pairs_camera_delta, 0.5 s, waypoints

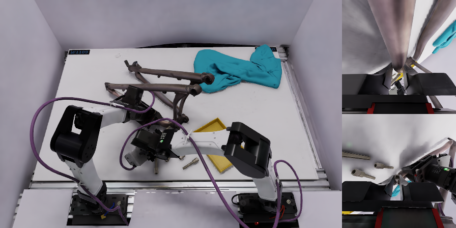R -53 94 982, -25 1 97, -59 -79 -14, 17. L -52 29 1056, 45 11 89, 50 -85 -14, 30. Camera 953, -2 -51 -86

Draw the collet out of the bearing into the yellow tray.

R: position x=+14 y=+16 z=+9 rotation rx=-2.6 ry=+4.0 rz=-1.4 grip=-17 | L: grip=-30
